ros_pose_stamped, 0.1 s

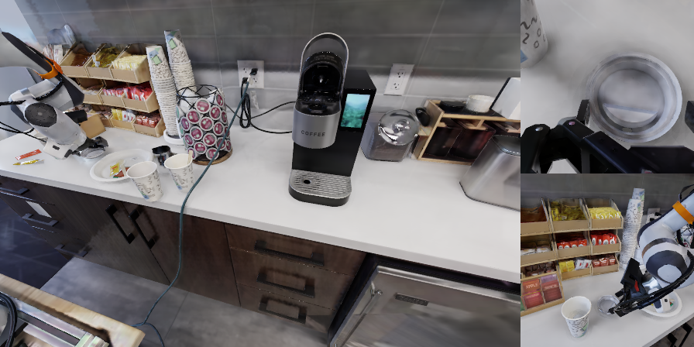R 578 358 27, 47 50 -73, 72 -69 -1, 88. Camera 57 -590 495, 75 26 -61, 31 -95 -3
pose: {position: {x: 0.5776, y: 0.3585, z: 0.0274}, orientation: {x: -0.856, y: -0.362, z: -0.337, w: 0.148}}
gripper: {position: 0.0875}

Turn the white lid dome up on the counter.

pose: {position: {x: 0.5796, y: 0.3630, z: 0.0213}, orientation: {x: -0.857, y: -0.362, z: -0.339, w: 0.143}}
gripper: {position: 0.0880}
